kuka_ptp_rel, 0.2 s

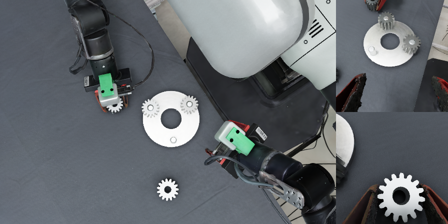R joints -6 130 -51 -65 -40 25, 299 -93 15, 26 66 -71, 93 -37 0, 42. L joints 16 116 -15 78 59 -29, 150 122 122, 23 -67 -71, -95 -32 -1, 67. Camera 290 127 1012, -9 -13 -99, -83 55 0

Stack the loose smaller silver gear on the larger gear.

R: PTP_REL {A1 -0.04, A2 0.00, A3 -0.08, A4 -0.09, A5 0.24, A6 -0.04}
R: GRIP(28.0)
L: GRIP(68.4)
